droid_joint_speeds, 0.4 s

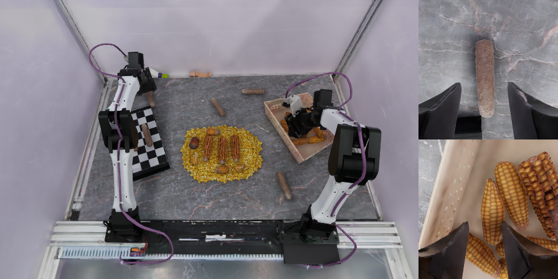R joints -8 108 68 -26 -27 -47, 405 -306 45, 42 40 -81, 70 -71 1, 39. L joints 1 149 137 -42 -7 -17, 615 331 61, 58 14 -80, 34 -94 8, 51. Camera -153 0 959, 49 4 -87, 1 -100 -4

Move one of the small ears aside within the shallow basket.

[0.00, -0.14, 0.28, -0.44, 0.00, -0.03, 0.53, 0.00, 0.00, 0.00, 0.00, 0.00, 0.00, 0.39]
